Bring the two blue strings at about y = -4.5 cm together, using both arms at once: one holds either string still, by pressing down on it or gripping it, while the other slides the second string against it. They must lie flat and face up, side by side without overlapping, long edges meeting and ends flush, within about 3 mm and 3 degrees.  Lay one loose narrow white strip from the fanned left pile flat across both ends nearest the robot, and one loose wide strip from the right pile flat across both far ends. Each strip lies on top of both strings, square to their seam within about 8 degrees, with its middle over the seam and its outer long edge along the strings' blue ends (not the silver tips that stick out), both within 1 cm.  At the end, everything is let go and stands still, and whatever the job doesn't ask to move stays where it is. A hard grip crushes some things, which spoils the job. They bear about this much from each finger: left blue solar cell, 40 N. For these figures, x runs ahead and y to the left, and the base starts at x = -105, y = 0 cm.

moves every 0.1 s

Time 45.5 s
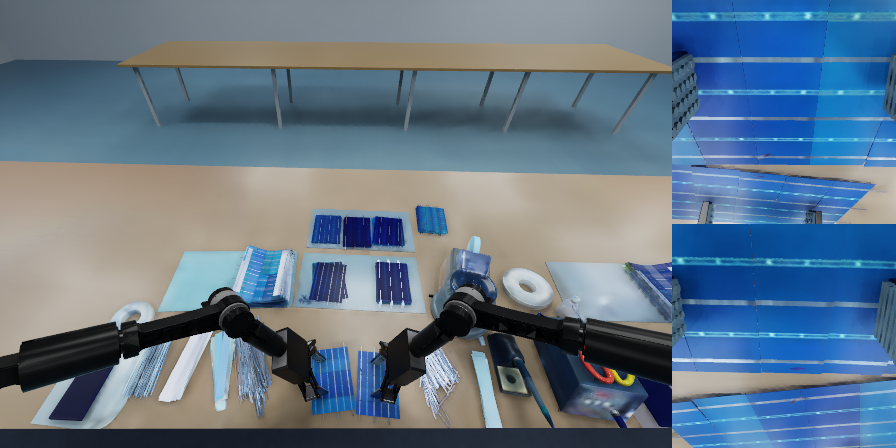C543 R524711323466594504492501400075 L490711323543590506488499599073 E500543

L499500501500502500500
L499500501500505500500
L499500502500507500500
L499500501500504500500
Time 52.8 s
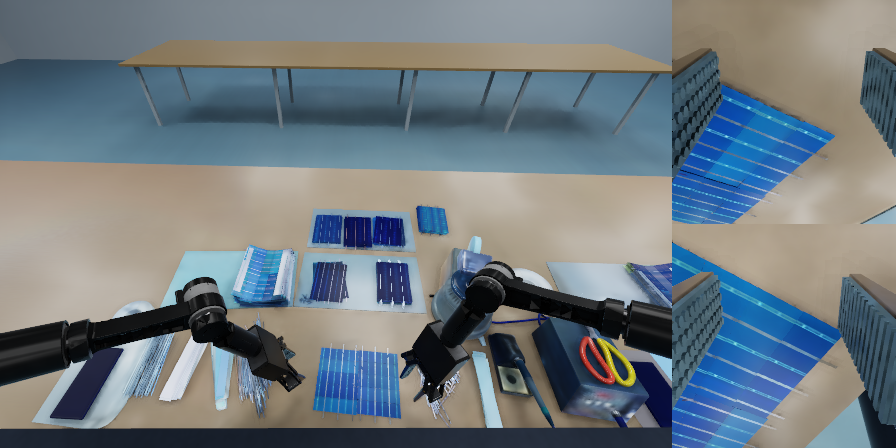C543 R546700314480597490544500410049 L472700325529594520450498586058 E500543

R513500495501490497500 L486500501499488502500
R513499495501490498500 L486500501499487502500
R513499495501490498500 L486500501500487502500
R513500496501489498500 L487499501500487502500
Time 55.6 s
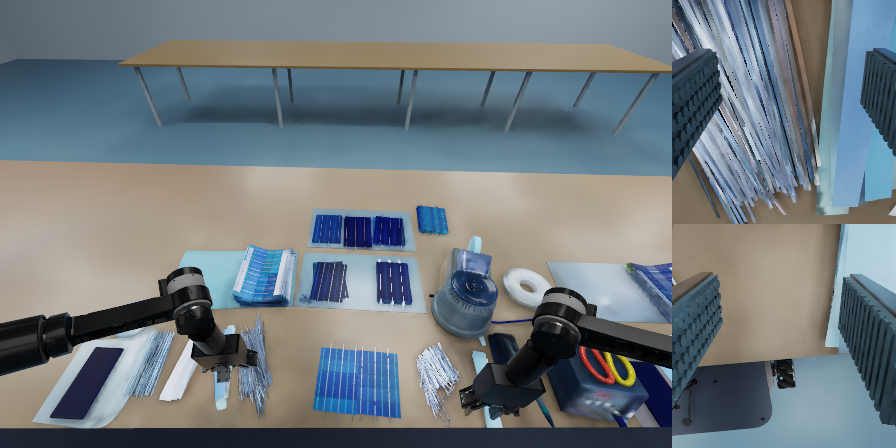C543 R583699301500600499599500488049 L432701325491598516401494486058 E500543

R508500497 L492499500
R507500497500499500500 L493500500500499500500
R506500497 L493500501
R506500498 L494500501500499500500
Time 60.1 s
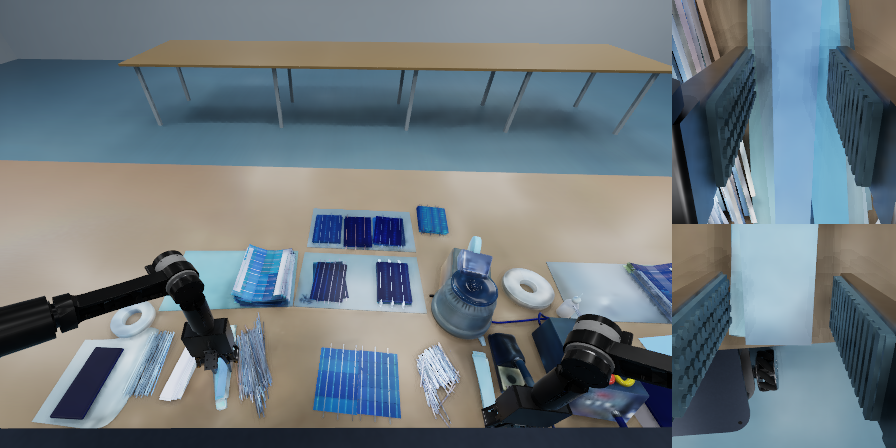C543 R594707295500600500600500490042 L422707327493600498402493483030 E500543

R499502500 L500502500
R500502500 L500502500
R500502500 L500502500
R500502500 L500503500
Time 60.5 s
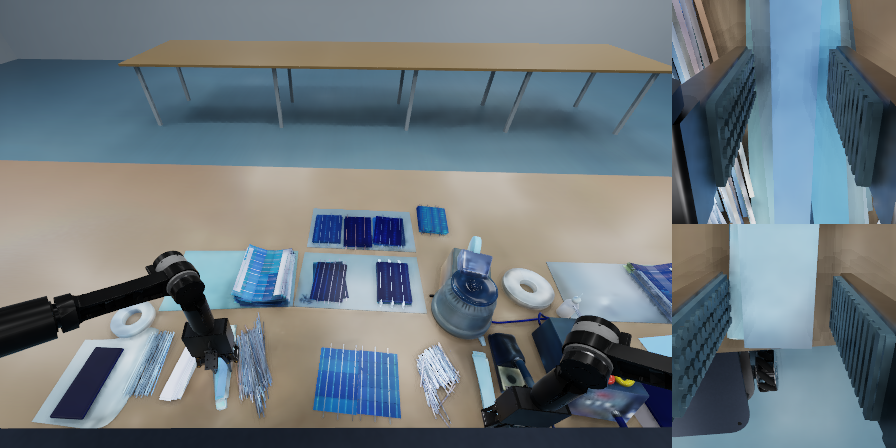C543 R594708295500600500600500490042 L422708327493600499402493483030 E500543

R500502500 L500503500
hold
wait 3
L500501500
L500502500
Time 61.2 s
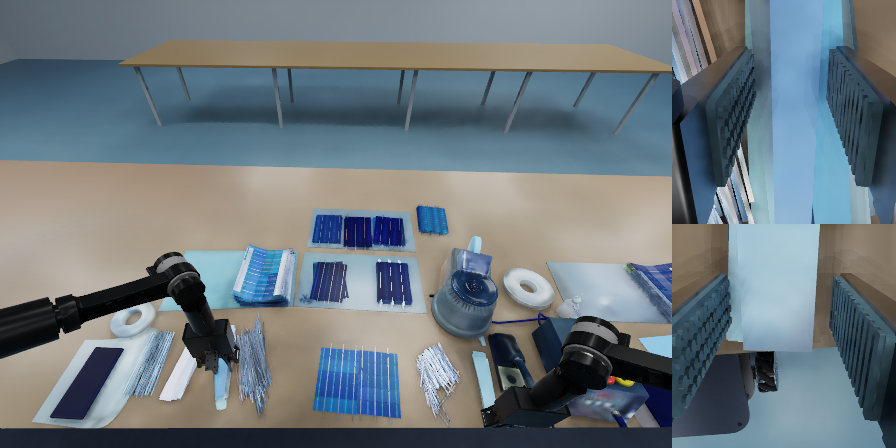C543 R594708295500600501600500490042 L422709327493600499402493483030 E500543

R500500500500500500495 L500501500500500500495
R499500500500500500495 L500500500500500500495
R500500500500500500495 L500500500500500500495
R500500500500500500495 L500500500500500500495
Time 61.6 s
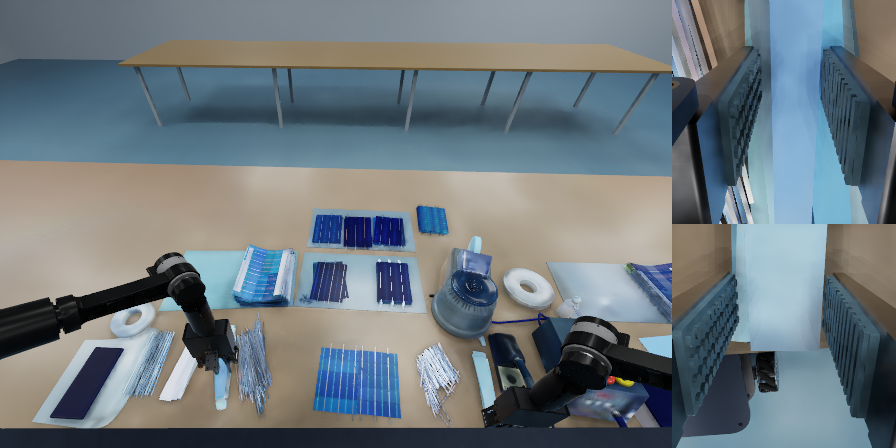C543 R594708295500600501600500490035 L422709327493600499402493483025 E500543

R500499500500500500495 L500500500500500500495
R500499500500500500495 L500500500500500500495
R500500500500500500495 L500500500500500500495
R500500500500500500495 L500500500500500500495
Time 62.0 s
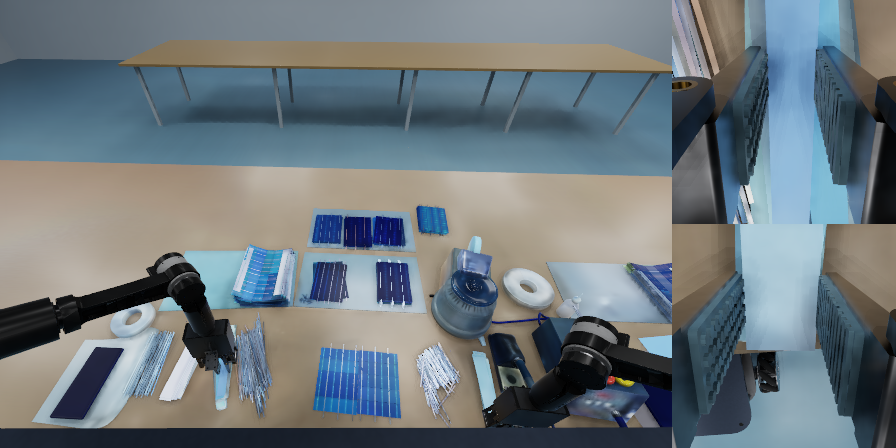C543 R594708295500600501600500490030 L422709327493600499402493483019 E500543

R500500500500500500495 L500500500500500500495
R500500500500500500509 L500500500500500500509
hold
R500496500 L500497500
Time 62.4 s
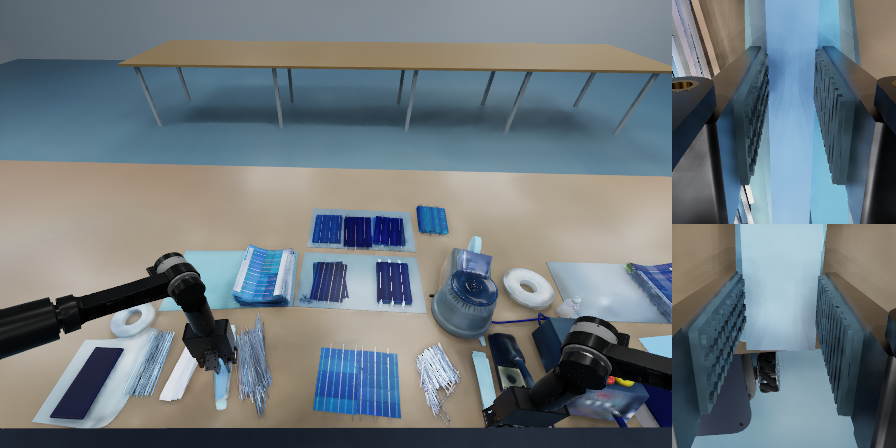C543 R594708295500600501600500490030 L422709327493600499402493483019 E500543

R500493500 L500493500
R500490500 L500489500
R500487500 L500487500
R500486500 L500486500
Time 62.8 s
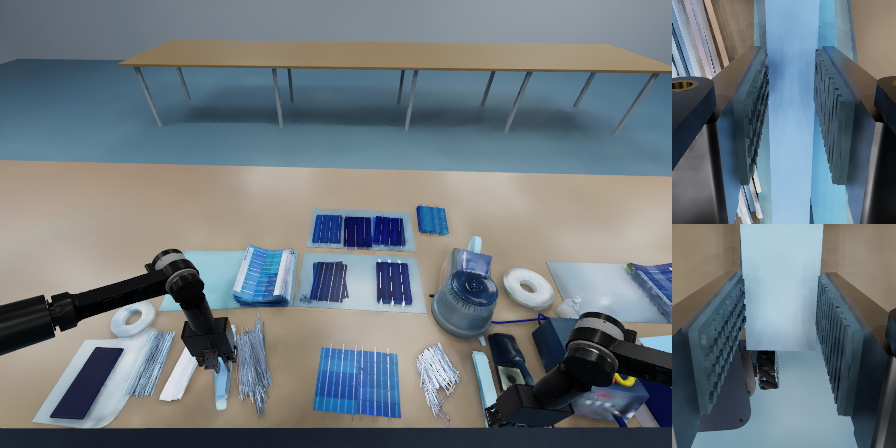C543 R594704294500600501600500491030 L423705326493600498402493484019 E500543

R501491500 L500491500
R501497501 L499497501
hold
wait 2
R496499501500497500500 L506499497500503500500
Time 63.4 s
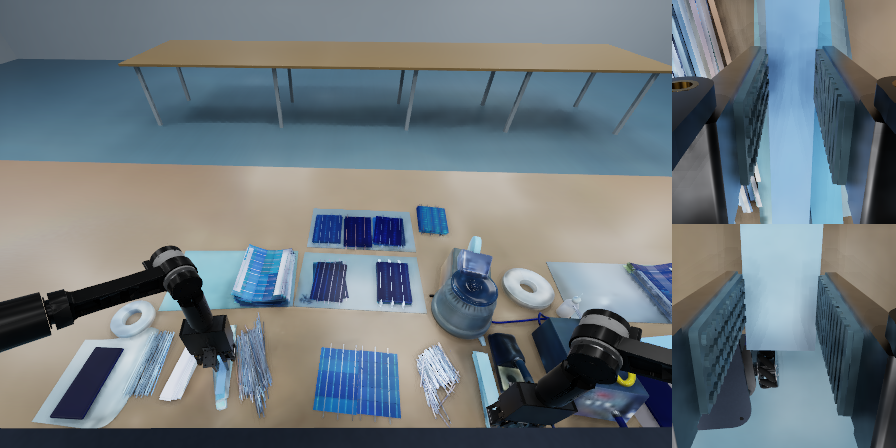C543 R594702295500600501600500491030 L423703326493600498402493484019 E500543

R492498503500495500500 L511498495500507500500
R490498504500494500500 L513498495500507499500
R490498504500494500500 L513499495500507499500
R491498504500494500500 L513499495500508500500
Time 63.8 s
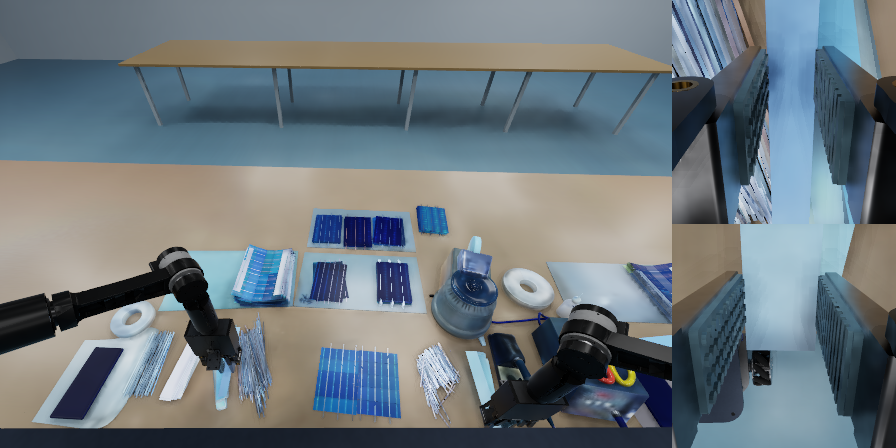C543 R590701296500600500600500500030 L427702325494600499400494495019 E500543

R491498505500493500500 L513499495500509500500
R491498505500492500500 L513499495500509500500
R491498505500492500500 L512499495500508500500
R491499505500492500500 L513499495500509499500
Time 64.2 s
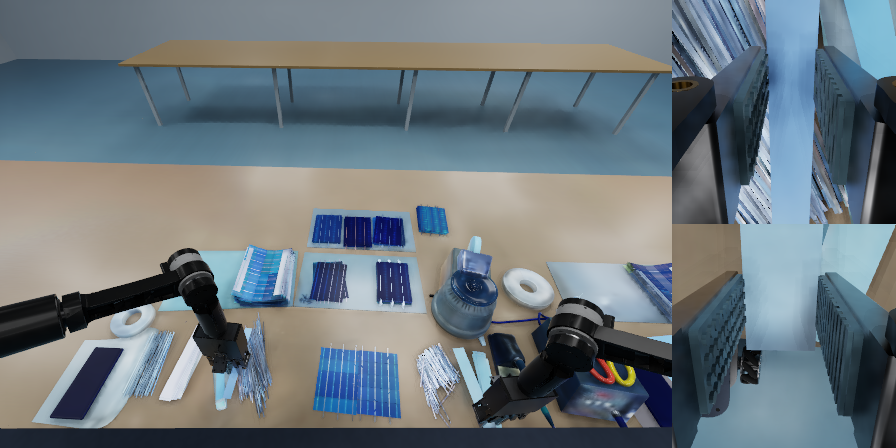C543 R586700298500600500599500512030 L433702323494600501401494508019 E500543

R491500505500491500500 L513499495500511499500
R491500505500492500500 L513500495500511500500
R491499506500491500500 L513500495500510500500
R491499506500490500500 L514500496500511499500
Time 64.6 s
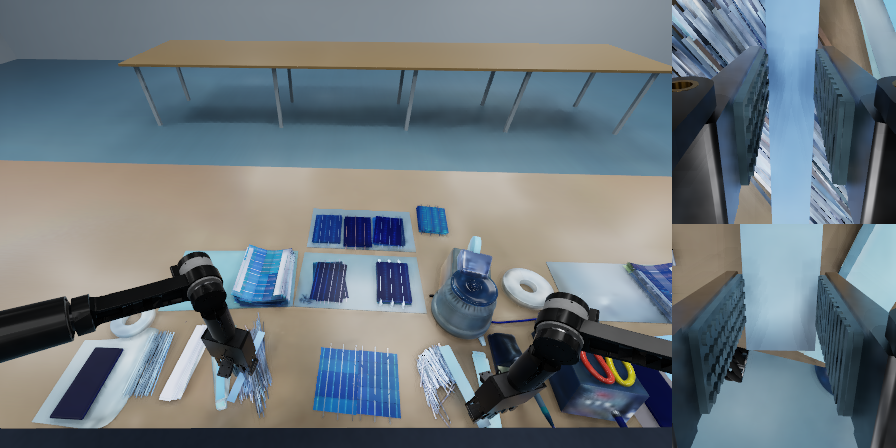C543 R582700300500600500597500526030 L438701321495600502403494525019 E500543

R492500506500491500500 L513500496500512499500
R492500507500490500500 L513500495500512500500
R491500508500489500500 L513500495500512500500
R491500507500490500500 L513500496500512499500
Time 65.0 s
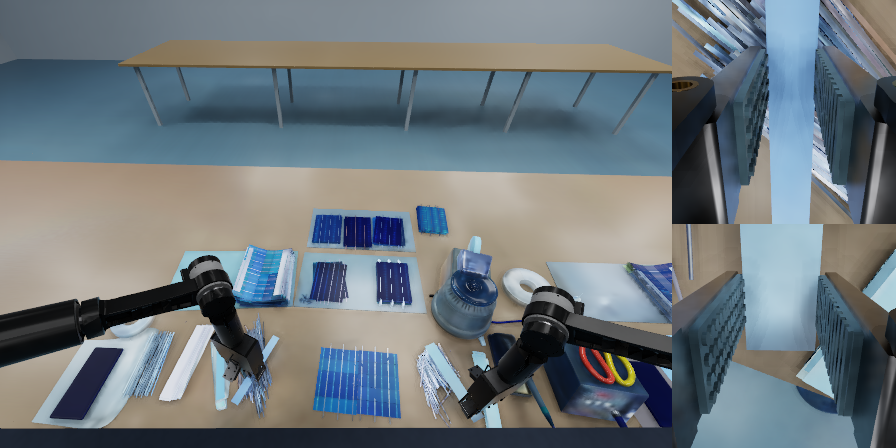C543 R579700303500600500591500541030 L444701320496600503410495542019 E500543

R491500507500490500500 L513500497500512499500
R492500508500490501500 L513500496500512500500
R491499508500489501500 L513500496499513500500
R491499508500489500500 L514500496499513499500
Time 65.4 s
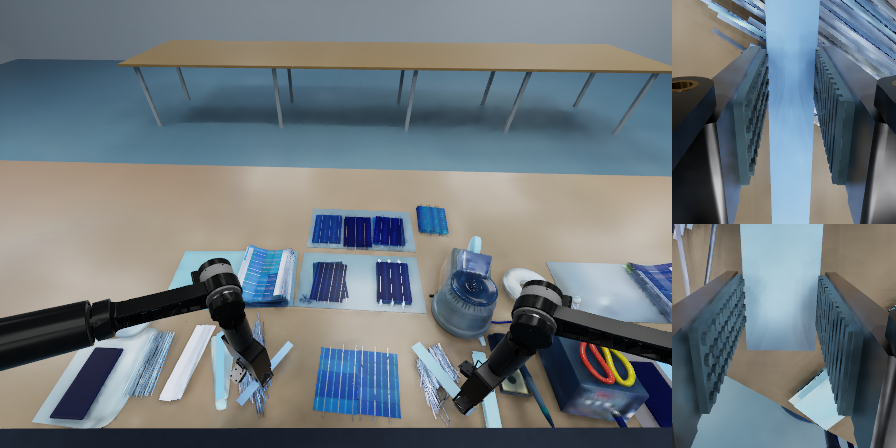C543 R576700306500600500583500556030 L450701318497600503420496560019 E500543

R491500509500490500500 L514500497500512499500
R491500509500490500500 L513500497500512500500
R491500509500489500500 L513500497500512500500
R491500509500489500500 L514500497500513499500
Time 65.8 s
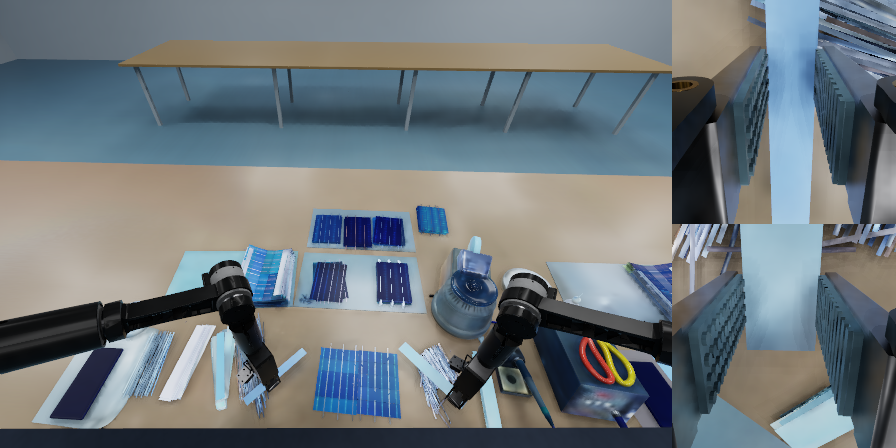C543 R572700310500600500573500569030 L456701316498600503433497574019 E500543

R490499509500490500500 L514500497499513500500
R490499510500490500500 L514500497499512500500
R490500509500490500500 L514499497500512499500
R490500509500490500500 L513500498500511500500
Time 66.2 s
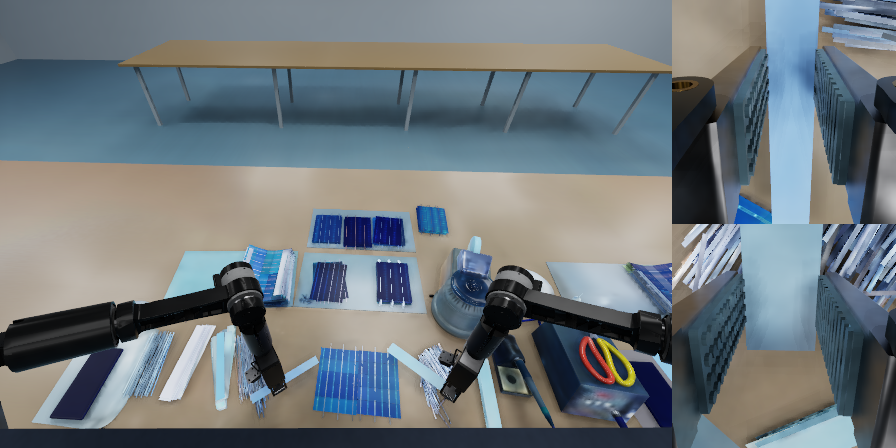C543 R568700314500600500561500579030 L461701315499600503448497585019 E500543

R489500510500490500500 L513500498500511500500
R489500509500490500500 L514499497499512500500
R489499509500491500500 L514500497499511500500
R489500510500491500500 L514500498500510499500
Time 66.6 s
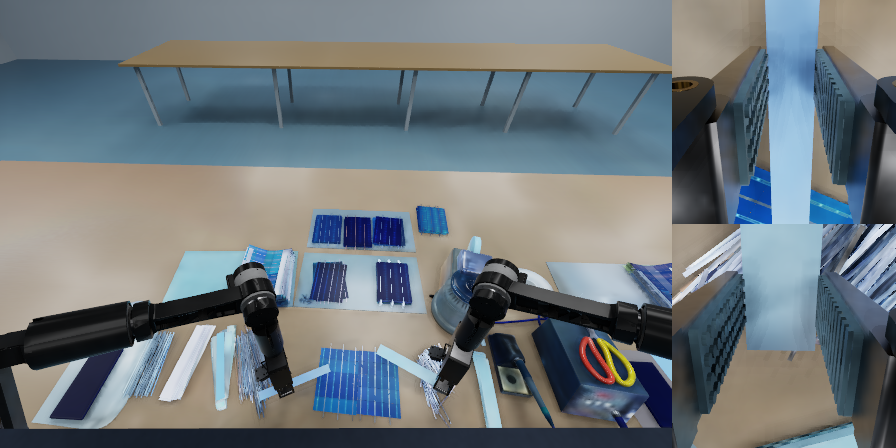C543 R563700318500600499548500587030 L467701314500600502464498593019 E500543

R489500509500491501500 L513500498500510499500
R489500509500492501500 L513500497500510500500
R490501509500492500500 L514501497499510500500
R490501508500492500500 L514501498499509500500
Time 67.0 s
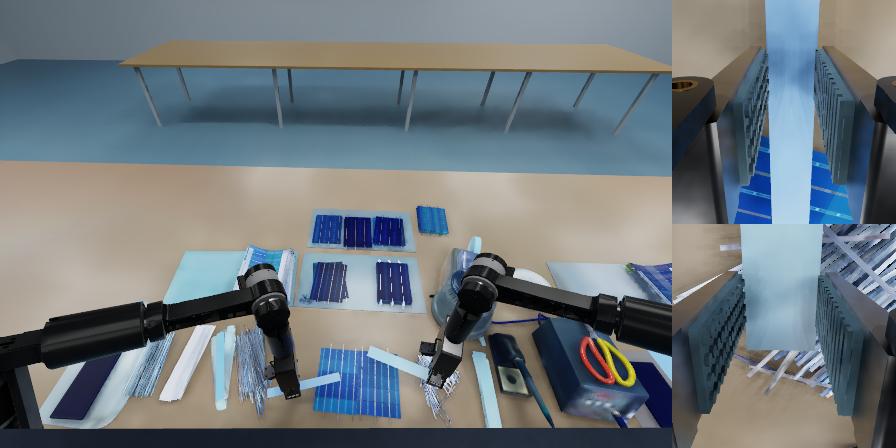C543 R559701322500600499537501593030 L473702314500600502478498598019 E500543

R489501508500493500500 L513501498500508500500
R488501508500493500500 L513501497500509500500
R488501508500493500500 L514501497500509500500
R489501508500493500500 L514501497500508500500
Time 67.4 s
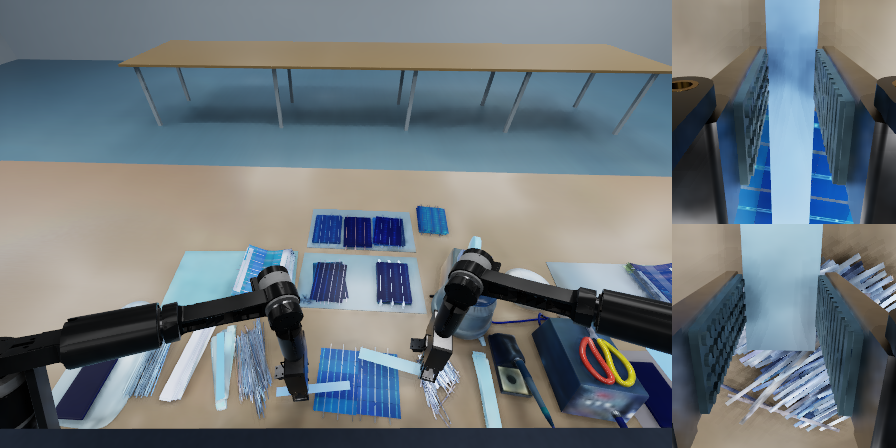C543 R555702325500600499526501597030 L478702313501600502492498600019 E500543

R488502508500493500500 L513501497499508500500
R488502508500494500500 L513500497499507500500
R488501508500494500500 L514500497500507500500
R488501508501494500500 L514501497500507500500
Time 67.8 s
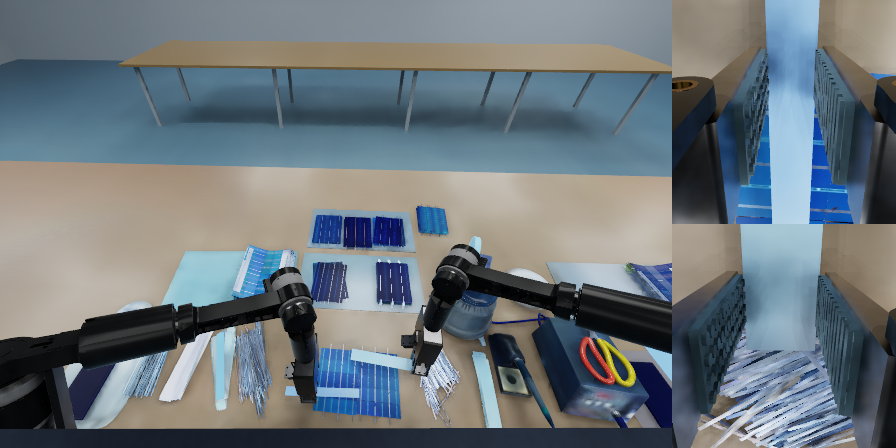C543 R550702329500600499516501599030 L484702312501600501503499600019 E500543

R488501506500496500500 L514501497500505500500
R488501505500497500500 L514501497500504500500
R487501506500497501500 L514501496500504500500
R488502506500497500500 L513501496500503500500
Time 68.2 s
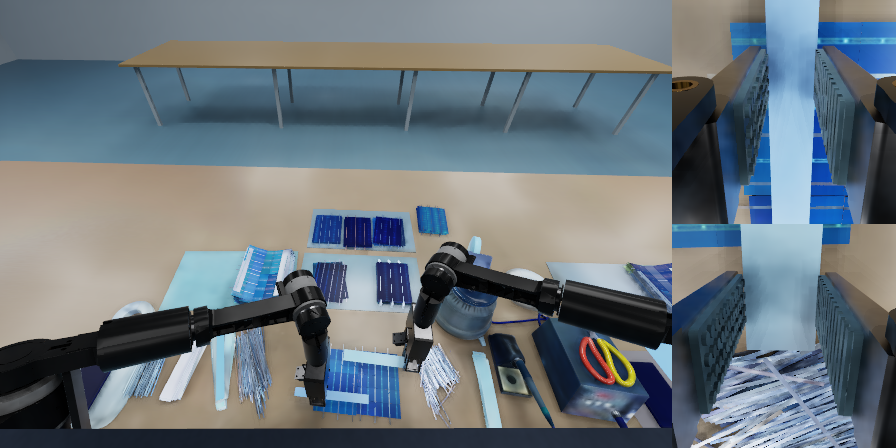C543 R545703331500600499511501599030 L490703310501600501509499600019 E500543

R488502504 L513501495
R488501504 L513501495
R488501503 L513500495
R488501503 L512500496
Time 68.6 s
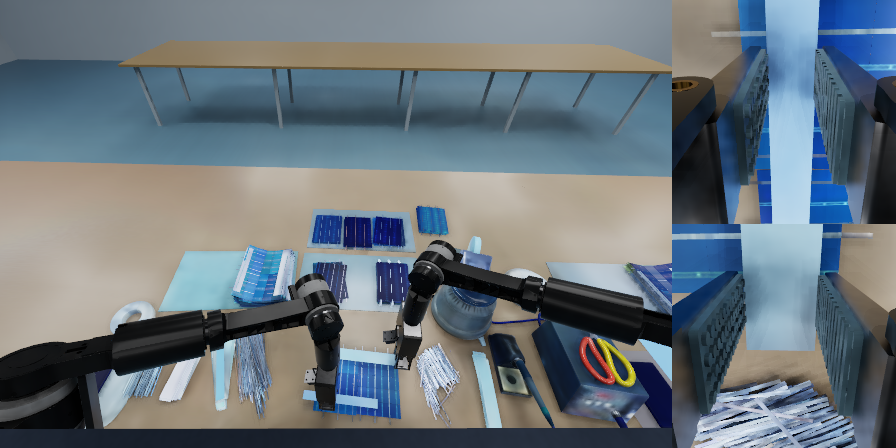C543 R539704333500600499511501599030 L495703309501600501510499599019 E500543

R492501502 L508500497
R493501501 L507501497
R493501502 L508501497
R492501502 L509500497
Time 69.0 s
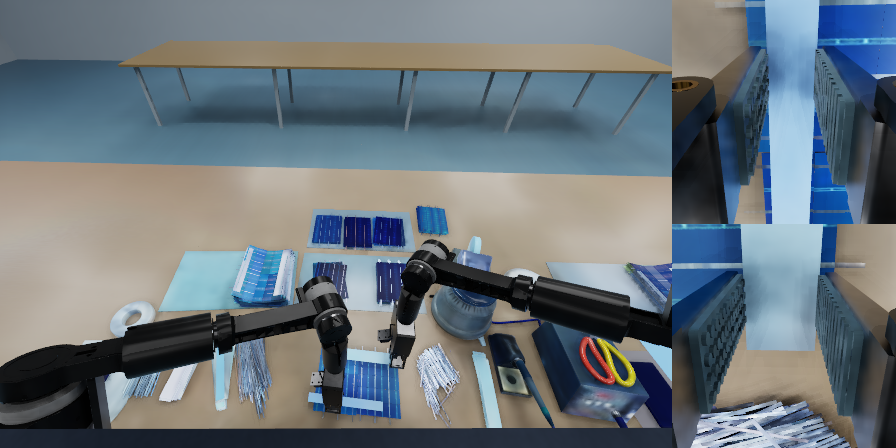C543 R536704333500600499511501599030 L498704307500600501510499599019 E500543

R493501502 L508500497
R493501502 L507501498
R494501502 L507501498
R495501501 L506500498
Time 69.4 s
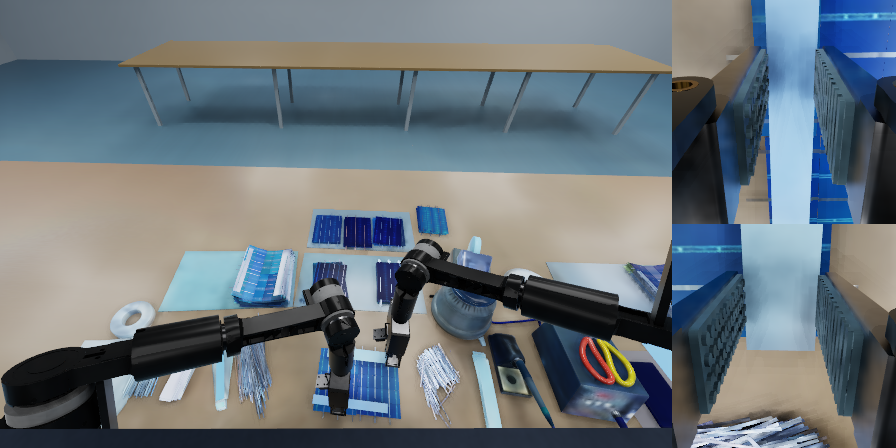C543 R534705334500600499511501599030 L501704307500600501510499599019 E500543

R496500501 L504500498
R497502500 L502502499
R498503500 L502503499
R499503500 L502504499
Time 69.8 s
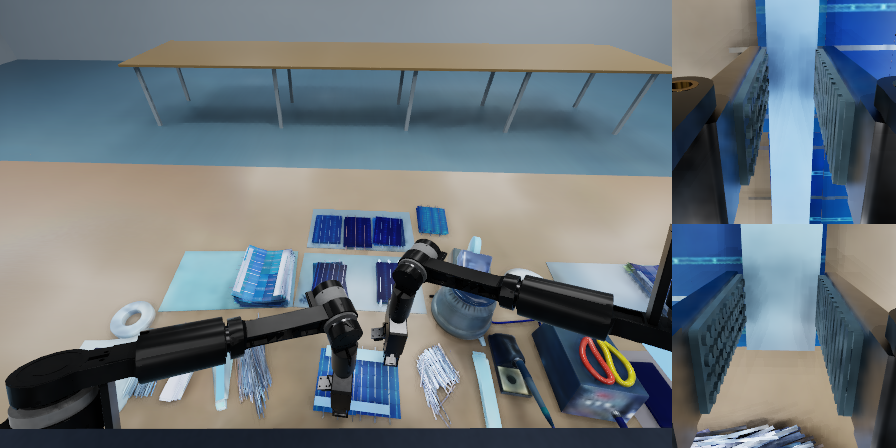C543 R533705335500600499511501599030 L502705306500600500510500600019 E500543

R499503500 L502503500
R498503500 L502502500
R499503500 L501503499
R499502500 L501503499
